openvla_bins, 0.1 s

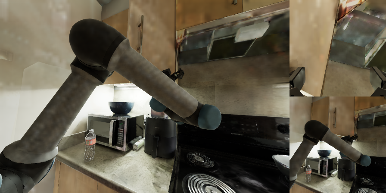R 175 -153 573, 42 -65 64, 75 -14 -64, 85. Camera 400, 4 -100 8

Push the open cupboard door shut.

124 127 131 126 133 123 254
